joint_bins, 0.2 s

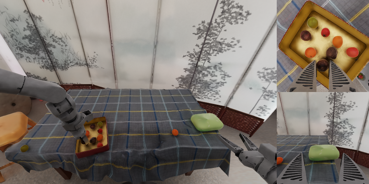R joints -94 -7 39 -113 23 -3 32, 405 -497 133, 97 0 -26, 0 -100 0, 119. L joints -64 56 150 -108 -97 43 12, 448 334 37, 15 4 -99, -63 -77 -13, 41. Base. Camera 48 23 675, 82 -3 -57, -2 -100 2

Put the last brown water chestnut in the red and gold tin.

128 128 128 128 128 128 128 253 132 126 127 131 129 125 128 81 128 128 128
